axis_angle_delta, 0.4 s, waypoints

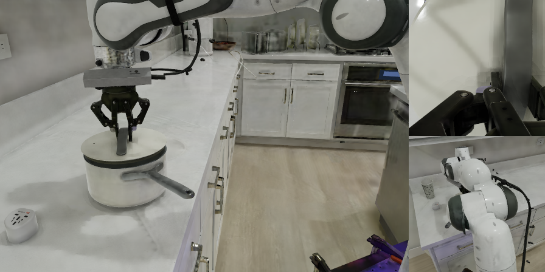R 500 478 148, -1 -2 -100, 28 96 -2, 22. Camera -272 630 449, 84 -40 -37, -43 -90 0

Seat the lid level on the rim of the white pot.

position: -0.1 0.2 -0.1; rotation: 0.50 -0.77 -0.39 0.8; gripper: 0.0
